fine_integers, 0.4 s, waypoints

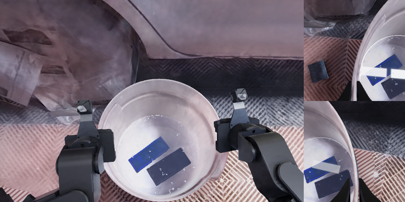R 487 -228 297, 56 25 -79, 23 -96 -15, 9. L 448 75 301, 55 3 -83, 9 -100 3, 5. Camera 273 -62 896, 42 1 -91, 2 -100 0
48664,-22818,29660,-27717,-2487,-9043,939,44846,7497,30112,-30023,-1540,-9068,505

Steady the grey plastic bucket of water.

49061,-23800,29526,-27769,-3387,-8998,0,42798,5892,31022,-29958,-2047,-9546,0
